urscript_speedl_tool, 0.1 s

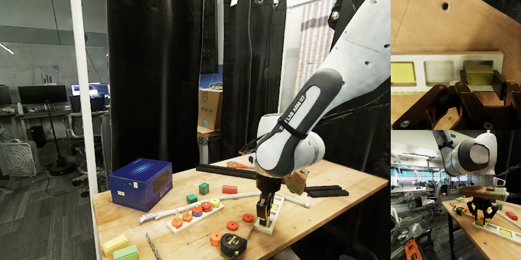R 217 452 586, -1 100 1, -54 0 -84, 32. Camera 482, -1 25 97, 100 2 0

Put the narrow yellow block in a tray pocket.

speedl(in_tool([0.000, 0.000, 0.000, 0.00, 0.00, 0.00]), a=5)
rq_move(240)
